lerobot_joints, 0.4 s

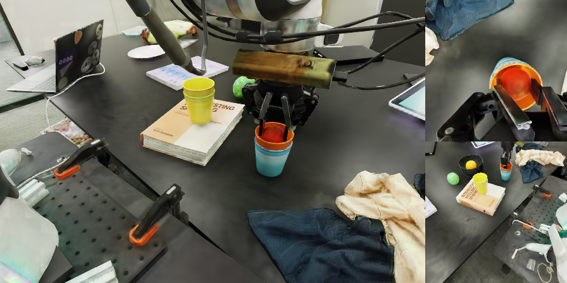R joints -35 18 17 -141 -15 158 -21, 456 -131 106, 0 0 -100, -26 97 0, 46. Camera 53 -320 401, 60 53 -59, 65 -76 -2
{"j1.pos": -35.1, "j2.pos": 18.5, "j3.pos": 16.9, "j4.pos": -141.0, "j5.pos": -15.0, "j6.pos": 157.7, "j7.pos": -20.6, "grip.pos": 52}

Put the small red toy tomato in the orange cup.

{"j1.pos": -35.1, "j2.pos": 18.5, "j3.pos": 17.0, "j4.pos": -140.6, "j5.pos": -14.9, "j6.pos": 157.5, "j7.pos": -20.7, "grip.pos": 7}
